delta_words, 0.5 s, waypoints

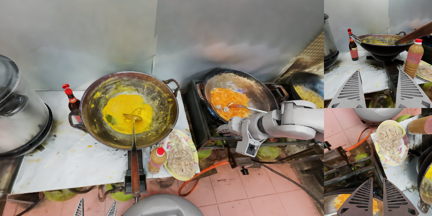R 361 595 314, -4 93 36, -96 -13 23, 25. L -127 666 38, 3 35 94, 100 -1 -3, 105. Camera 885, 12 81 57, 99 -14 0

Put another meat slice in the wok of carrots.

R left 64 down 88 near 106 tipnear 14 ccw 17 tipright 4 open 1 L right 0 tipaway 0 open 1
